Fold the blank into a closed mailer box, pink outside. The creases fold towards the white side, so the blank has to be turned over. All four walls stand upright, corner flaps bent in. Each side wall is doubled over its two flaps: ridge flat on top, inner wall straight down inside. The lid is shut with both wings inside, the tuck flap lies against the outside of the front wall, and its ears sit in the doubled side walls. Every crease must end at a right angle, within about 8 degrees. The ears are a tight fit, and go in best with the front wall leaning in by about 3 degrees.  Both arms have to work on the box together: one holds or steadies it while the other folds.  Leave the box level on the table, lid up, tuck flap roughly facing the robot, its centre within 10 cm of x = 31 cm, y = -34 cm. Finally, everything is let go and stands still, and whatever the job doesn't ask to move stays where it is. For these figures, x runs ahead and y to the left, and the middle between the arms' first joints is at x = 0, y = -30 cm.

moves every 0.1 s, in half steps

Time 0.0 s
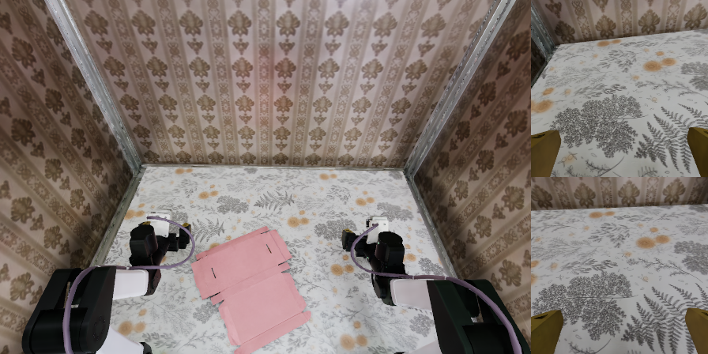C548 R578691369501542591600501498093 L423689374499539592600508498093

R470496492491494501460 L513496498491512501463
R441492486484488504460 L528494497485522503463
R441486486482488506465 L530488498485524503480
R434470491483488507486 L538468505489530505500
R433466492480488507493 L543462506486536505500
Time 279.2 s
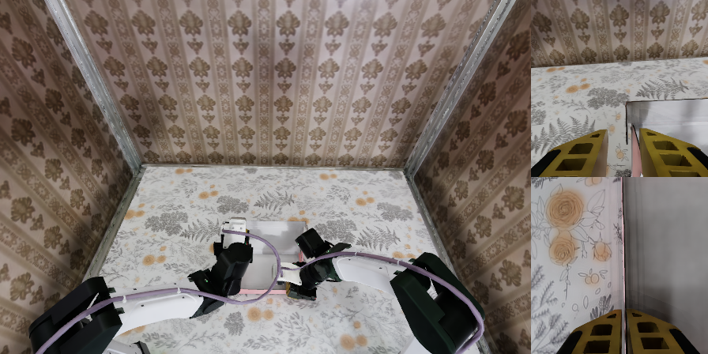C548 R515708325450586494501507600001 L481671357501527596600504497019

L505486504504500495500
L506488501504502495500
L506490501
L503492500
L503494500
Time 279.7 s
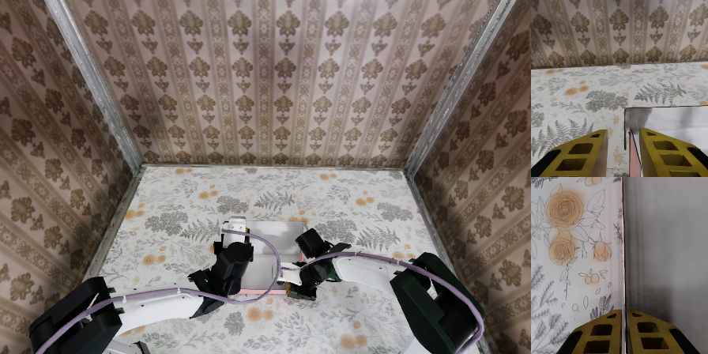C548 R515708325450586494501507600001 L481669358502526597600503497019

L503496500
L503496500
L503496500
L503496500
hold
L503496500
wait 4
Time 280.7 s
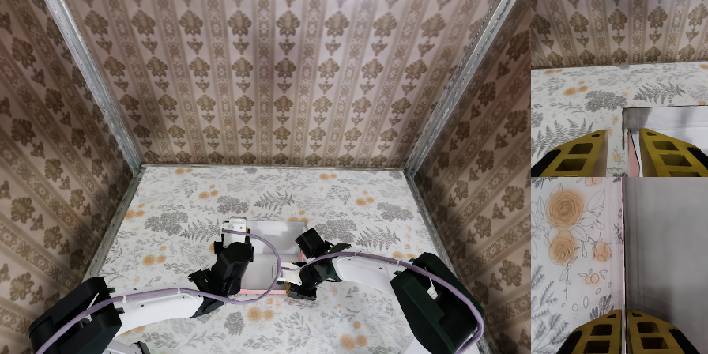C548 R515708325450586494501507600001 L481670358502526597600503497019

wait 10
L499498486
L500496473
L495498462
L492508454
L484530460486492508510
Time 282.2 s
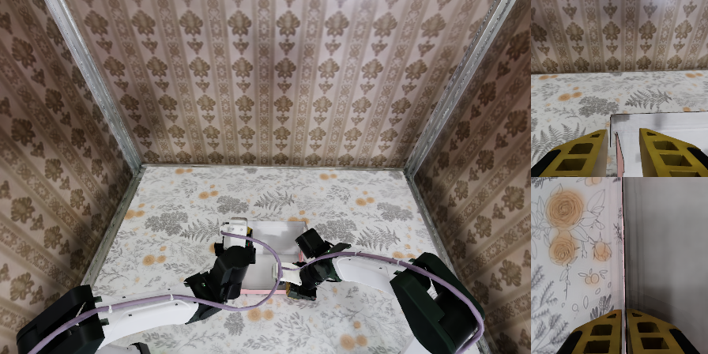C548 R515708325450586494501507600001 L484663353507522597600498493021

L480550465475490510510
L479562471469488512506
L484552474467488509500
L489556481470490507500
L491570484469492508500
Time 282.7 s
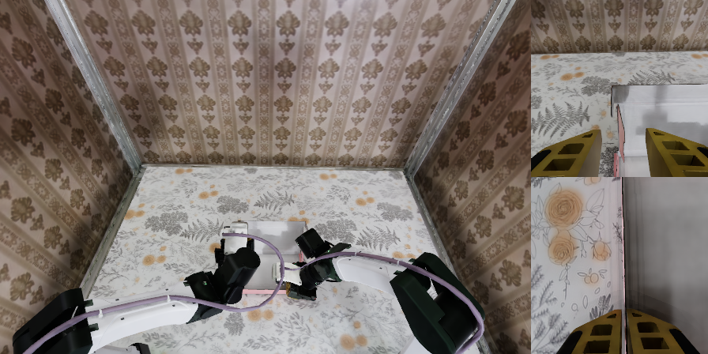C548 R515709325450586494501507600001 L483669350504536593600499497029

L490578497470494509500
L494578509471496508500
L494564509479496508500
L492552516485496506500
L493542517489498508500
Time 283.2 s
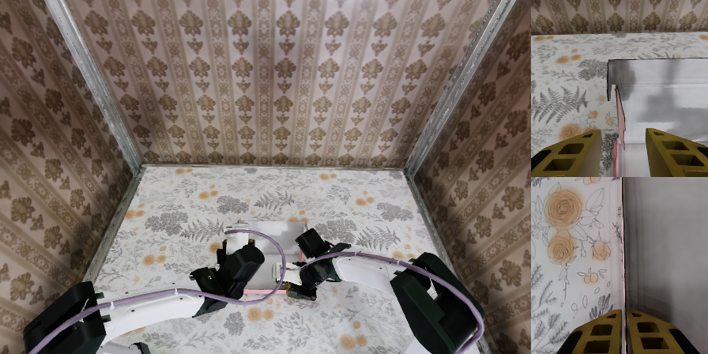C548 R515709325450586495501507600001 L484676351503545589600499497029

L492538523490498507500
L494532516492498506500
L497526517495498506500
L501524519496500505500
L499526523496498505500
